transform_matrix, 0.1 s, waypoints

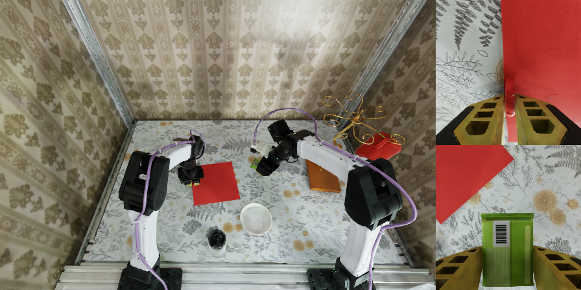R 396 -93 97, 19 34 -92, 85 -52 -2, 47. L 355 200 15, -5 -1 -100, 16 -99 0, 8. Camera -70 77 811, 63 2 -78, 1 -100 -1
right matrix: 0.482 0.854 0.193 0.396 0.782 -0.519 0.344 -0.093 0.394 -0.015 -0.919 0.097; gripper: 0.047
left matrix: 0.985 0.164 -0.047 0.355 0.163 -0.987 -0.011 0.200 -0.049 0.003 -0.999 0.015; gripper: 0.008

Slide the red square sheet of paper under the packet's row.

right matrix: 0.476 0.857 0.198 0.396 0.786 -0.515 0.341 -0.093 0.394 -0.006 -0.919 0.097; gripper: 0.037
left matrix: 0.984 0.176 -0.015 0.349 0.176 -0.984 0.010 0.171 -0.013 -0.012 -1.000 0.040; gripper: 0.000
